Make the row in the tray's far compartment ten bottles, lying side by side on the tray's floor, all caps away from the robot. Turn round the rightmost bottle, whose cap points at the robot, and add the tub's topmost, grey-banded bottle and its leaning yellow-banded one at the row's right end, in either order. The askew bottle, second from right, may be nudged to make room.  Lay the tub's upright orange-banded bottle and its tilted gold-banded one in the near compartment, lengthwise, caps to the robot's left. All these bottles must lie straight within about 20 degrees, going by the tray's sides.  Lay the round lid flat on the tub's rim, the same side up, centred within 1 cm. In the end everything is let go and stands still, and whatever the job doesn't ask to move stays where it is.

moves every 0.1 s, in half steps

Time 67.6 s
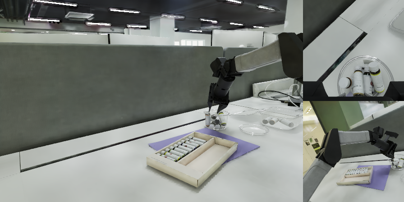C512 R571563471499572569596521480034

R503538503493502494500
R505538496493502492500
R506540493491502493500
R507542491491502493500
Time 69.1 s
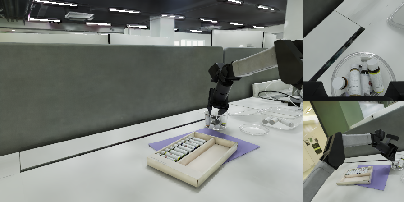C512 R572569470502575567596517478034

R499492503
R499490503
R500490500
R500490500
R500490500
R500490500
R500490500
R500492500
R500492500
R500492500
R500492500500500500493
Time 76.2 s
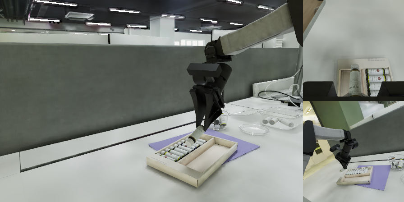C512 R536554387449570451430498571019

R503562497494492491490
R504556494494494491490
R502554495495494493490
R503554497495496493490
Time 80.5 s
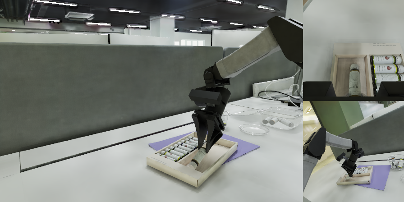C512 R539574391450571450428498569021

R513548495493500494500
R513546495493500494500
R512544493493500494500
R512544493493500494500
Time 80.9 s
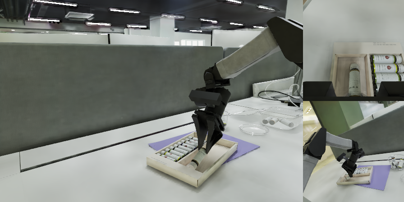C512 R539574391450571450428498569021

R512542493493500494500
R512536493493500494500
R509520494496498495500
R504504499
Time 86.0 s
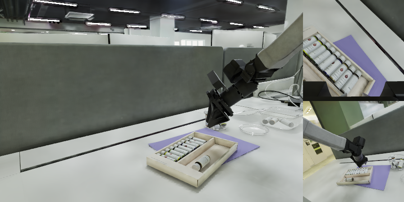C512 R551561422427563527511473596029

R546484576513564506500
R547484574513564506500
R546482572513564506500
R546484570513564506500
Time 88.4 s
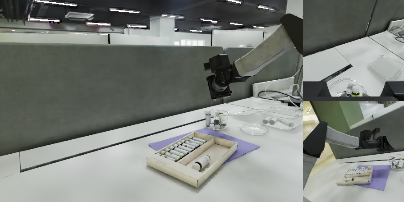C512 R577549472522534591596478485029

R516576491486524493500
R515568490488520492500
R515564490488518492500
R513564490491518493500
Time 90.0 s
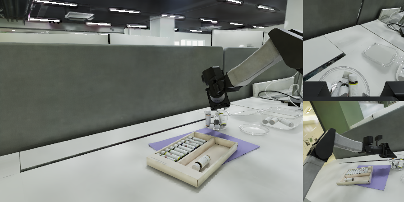C512 R580561470535539585593474473029

R498488505
R499492503
R499492503
R499494503
R499494503
R499494503
R499494503
R499494503
R499494503
R499494503
R499494503
R499494503
R498494501
R499494503
R506500515
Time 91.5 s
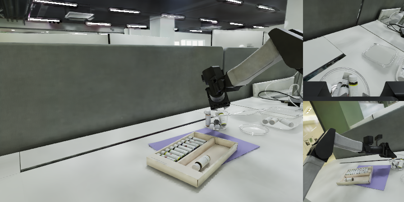C512 R580560471535539585593474473029

R512504530500500500500
R515510543497500499500
R520532544492498497500
R530562531482498492500
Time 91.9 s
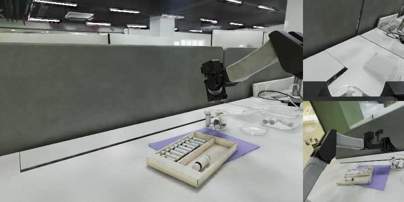C512 R579552479535532588593480470029

R527580508476498488500
R522586500474496489500
R516578496477496490500
R513568501480496493500
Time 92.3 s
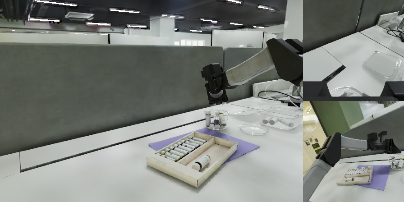C512 R581557481536535587593477471029

R517562504483496494500
R520562503484498493500
R522566502484498493500
R519568499484498493500
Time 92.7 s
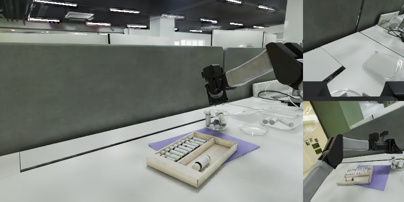C512 R583558483536535587593476471029

R516564496483496494500
R512558493485496495500
R510550494485496495500
R510548492485498495500
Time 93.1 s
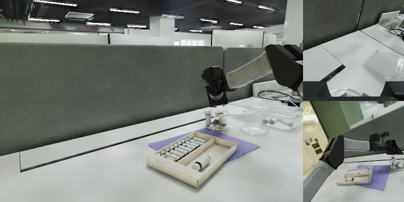C512 R583560483536536586593476472029

R511548491487498494500
R511550491485498495500
R511550491485498495500
R510542492488498496500
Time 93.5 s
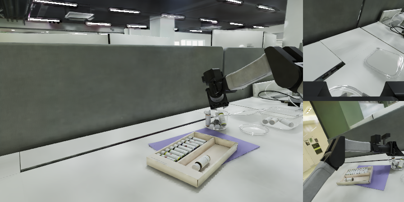C512 R584565483536539585593473473029

R506524493493500499500
hold
R498490501
R499490503
R499490503
R499490503
R499490503
R499490503
R499490503
R499492503
R499492503
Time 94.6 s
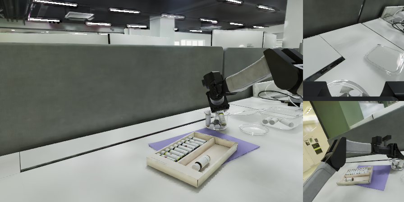C512 R584567482536541584592472475029

R498492501
R498494501
R498494501
R498494501
R498494501
R498494501
R498494501502500499493
R498496501502500499493
R498496501502500499487
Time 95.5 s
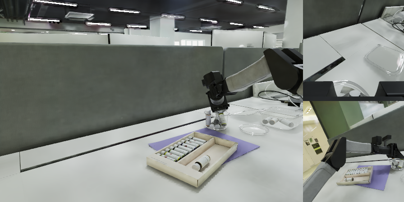C512 R584567482535541584593472475020

R498496501502500499488
R500496500502500499489
R500496500502500499490
R500496500502500499493
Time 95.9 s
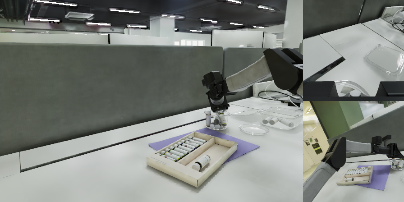C512 R584567482535541584593472475018

R500496500502500499493
R500474504505500502490
R500454506508500503490
R497418508515500505490
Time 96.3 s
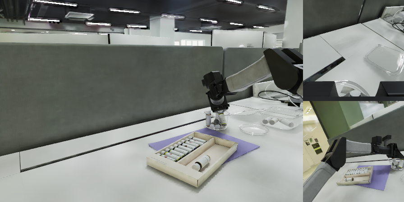C512 R584567482535541584593472475018

R494382511520500507490
R494342513525500509490
R496358512525500509490
R497348510525500509490
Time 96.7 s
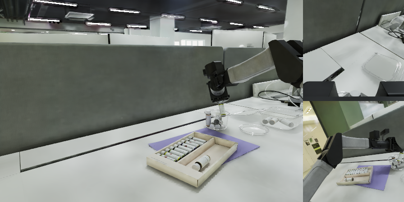C512 R584553484534535587593477473018

R492352497522496506490
R487352484517494504490
R469382461503486497490
R452414440492478490490
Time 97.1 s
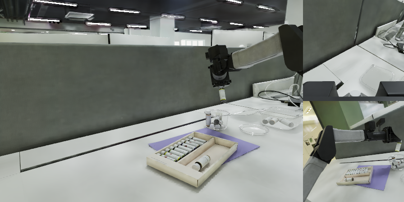C512 R583534483533528590594481472018

R447456437481478486490
R435492429473472481490
R433514426468470479490
R453520431468474479490
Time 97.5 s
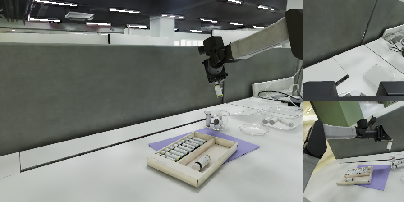C512 R573532474524534591595473485018

R452514429470474480490
R451504427473472481490
R454500430475474482490
R447504427474472483490
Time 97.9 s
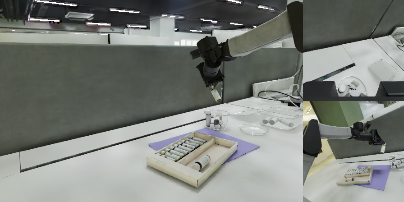C512 R566535465517544588593464500018

R445514423473472481490
R453520426473474481490
R456530423472474479490
R457536425470474480490
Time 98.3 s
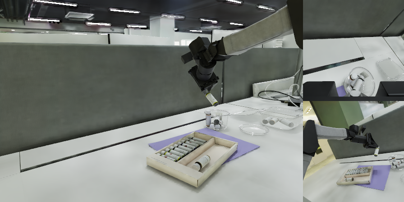C512 R557539456511552585589457515018

R462534427473474481490
R459536426473474481490
R459544426473474481490
R459546426473474481490
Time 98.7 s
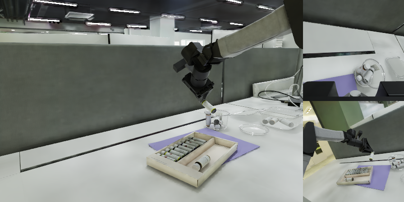C512 R550545447506561579583453530018

R464558433473474481490
R471570438473476481490
R478580446473478481490
R490572459475482482490
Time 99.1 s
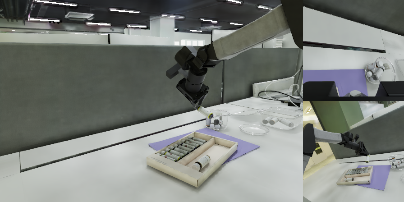C512 R544550440501566575577452541018

R497580467476484484490
R501588470477486481490
R501596471475488482490
R501596471477488481490
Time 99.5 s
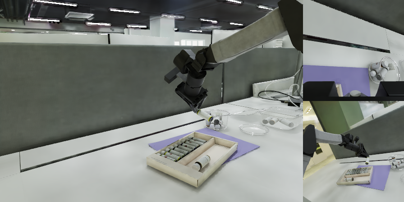C512 R544554439501569573574451546018

R501588471479488485490
R500572474481490486490
R501564476484490487490
R500564478485492489490
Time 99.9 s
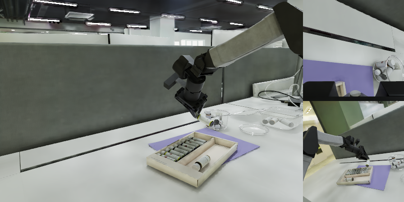C512 R544558438500571570571451550018

R501568480485492489490
R501572480482492488490
R501570480485492489490
R501560480485492491490
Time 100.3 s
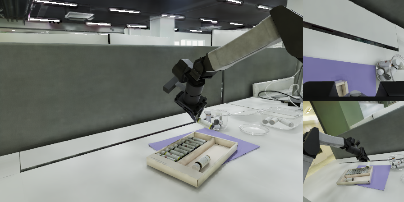C512 R544562437501573569570451552018

R501548482488494492490
R500544483488494492490
R502544484488494492490
R502544484488494492490
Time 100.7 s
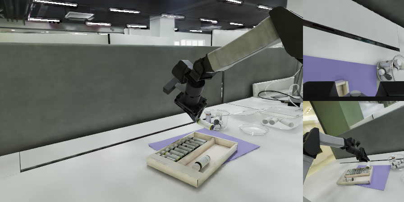C512 R544563437501573568569451553018

R502540484491496493490
R503532486491496495490
R502518488494498496490
R501506493
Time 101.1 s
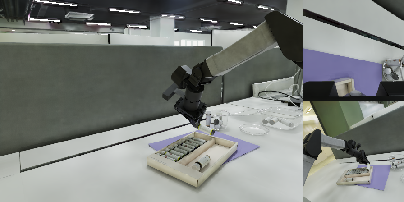C512 R544567435501576565567451557018

hold
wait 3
R493504505
R487510510
R483518511
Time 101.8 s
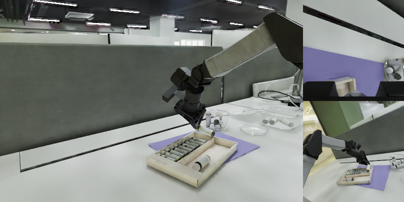C512 R543570435502577564566451557018

R481518512
R485504510
R489506509504502505490
R489510509506502504490
R490516508504502505490
R490516508504502505490
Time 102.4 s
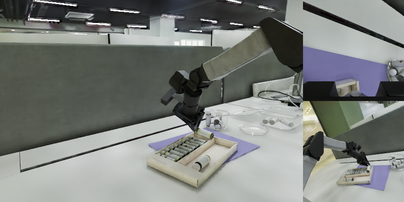C512 R543571435502577563565451558018

R492522507504502505490
R492526507504502505490
R493526505503504503490
R493516505503504503490
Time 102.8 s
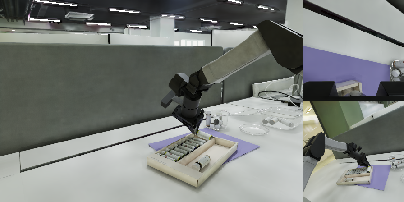C512 R542574435501577563565451558018

R494510507503504503490
R496506506503504503490
R496506506503504503490
R496504506504504505490
R496504506503504503490
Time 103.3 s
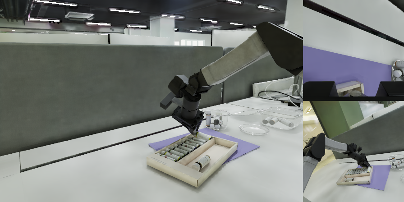C512 R542575435501577563565451558017

R496500506503504503490
R498496505
R499492507
R499490507
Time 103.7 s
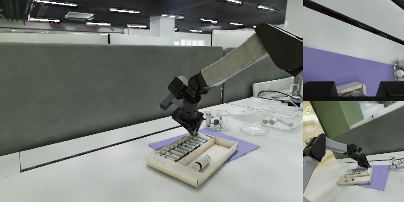C512 R542577435501577563566452558017

R500490506
R500490506
R499490507
R500490506
R498490505
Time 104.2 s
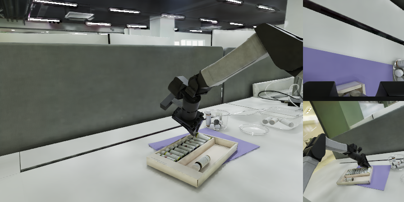C512 R542576435502577564566451557017

R498490505
R497492503
R497492503
R499494503
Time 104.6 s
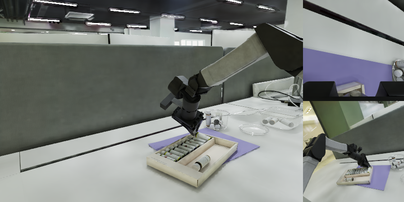C512 R542576435502577564566451557017

R499494503
hold
hold
R500498500500498500514
R500498500500498500511
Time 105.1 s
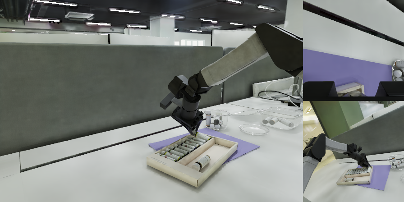C512 R541576436502577564567451556025

R500498500500498500510
hold
hold
hold
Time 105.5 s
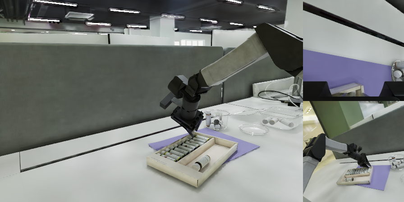C512 R541576436501576565567451556027

hold
hold
R498478501503500503500
R495458504507500506500
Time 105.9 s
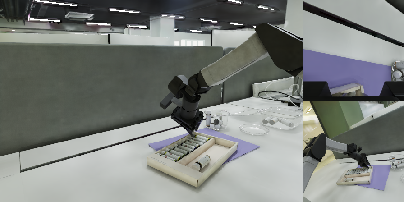C512 R541575436501576565566451557027

R499424513512498514512
R503392523515494522512
R519384537515486531506
R534392553514480540500
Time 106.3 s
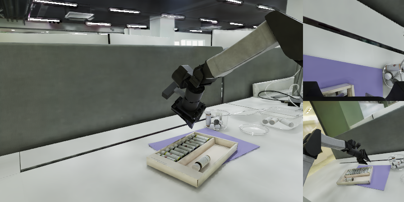C512 R542565439494572569568453556040

R539426549507480534500
R545452547505474533500
R535466540502466536500
R519476520499468530500
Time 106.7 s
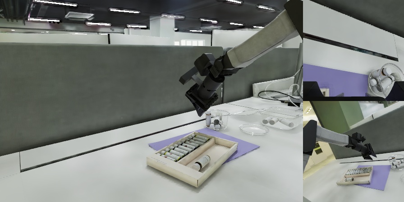C512 R553558448479569570571462559040

R519462527503466535500
R525448535507464538500
R517450526507466534500
R531452533508468536500
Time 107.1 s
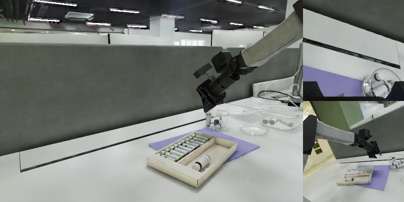C512 R560556454462563567569472566040

R532456532506464536500
R521464520505466533500
R528468527503466535500
R531472535505462539500
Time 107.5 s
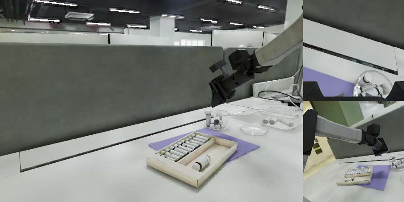C512 R569551460445555563565481573040

R514478529505466533500
R524500533503466533500
R528522526499462535500
R516530517495466530500
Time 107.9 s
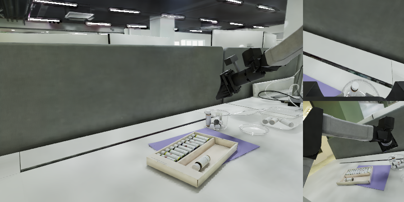C512 R575546468430541559559486580040

R517538515496466532500
R514534514498466531500
R505528513499468529500
R498536505497472525500
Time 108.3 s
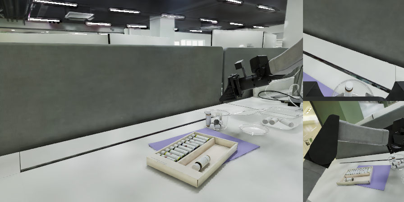C512 R580549473420531551551491586040

R490540497495476524500
R485540495494480522500
R487540494493482520500
R491532495493488516500
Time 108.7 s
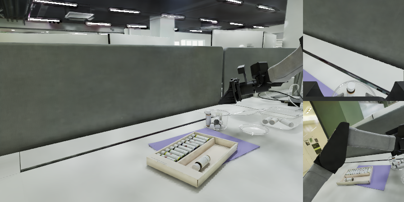C512 R578553473414524544544494589040

R496530495494490513500
R497528497494490511500
R497532499494490511500
R499540496492492512500
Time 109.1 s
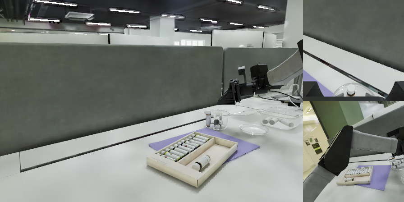C512 R577554474412521542542494591040

R500540494489492511500
R501536491490494508500
R503530490490496506500
R503526492491496506500
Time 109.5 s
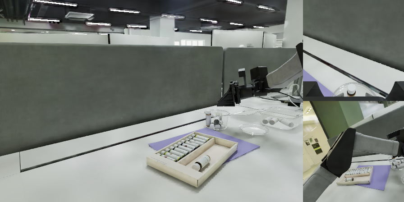C512 R577555474411519541541495591040

R503526490491496504500
R504528490489496504500
R503528492491496504500
R504522494493498503500
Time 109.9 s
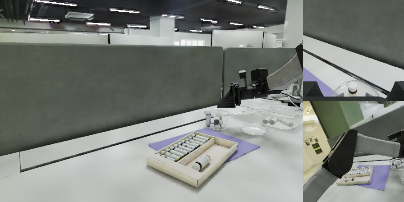C512 R577558473410519540540498592040

R500512496
hold
R497494499
R498494501
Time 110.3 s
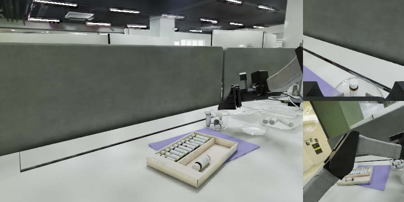C512 R578559473410519539540500592040

R498494501
R498494501
R498494501
R498494501
R498494501
R498494501
R498494501
R498494501
R500494500
R501496502
R501496502
R501494502
R501496502
R484498504499502498500
R471502508
R460506514499506496500
R454510519498508494500
R456516520497510493500
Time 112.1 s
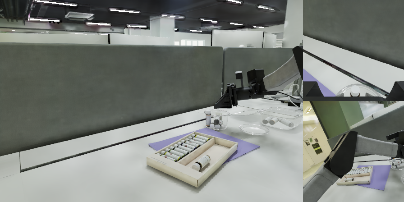C512 R572557474410519539539498592040

R472524516493510494500
R486540514490510496500
R494552511488510496500
R494558511486510497500
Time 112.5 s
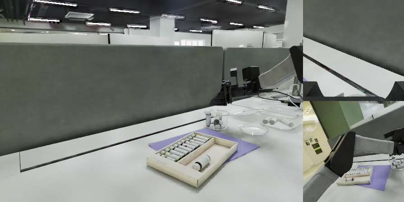C512 R569555476411519541541495591040

R494564507486508497500
R490564506486506497500
R487560505487506499500
R486556503488504498500
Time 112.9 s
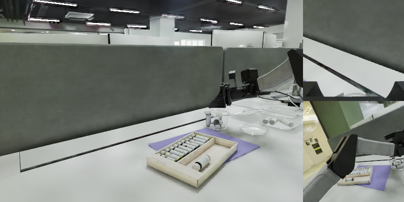C512 R568558477411520542542496591040

R490550502488504498500
R494546502490504497500
R496542501490506497500
R498542501488506498500
